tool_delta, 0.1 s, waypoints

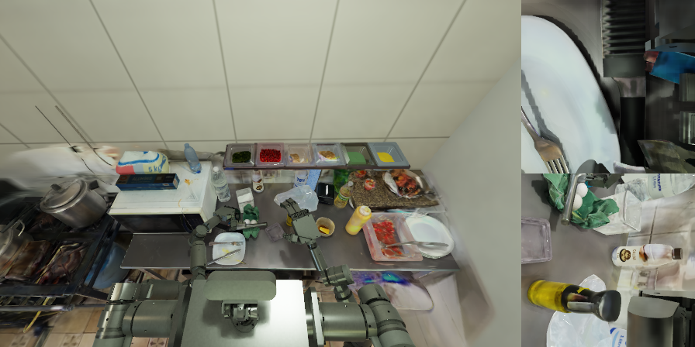R 107 925 459, -44 78 45, -20 40 -89, 120, tips -60 -29 152, -99 -165 147, -77 -188 143, -6 -90 63. L -209 1206 578, 22 81 -54, -4 57 82, 59, tips -57 77 133, -69 145 128, -45 167 130, -11 105 32. Camera 1267, -2 77 64, 100 3 0

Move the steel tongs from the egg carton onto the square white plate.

R500500502499501500504t500500500i501501500m501501500r500500500 L498500501501500500497t500502498i502495499m502497500r500500500
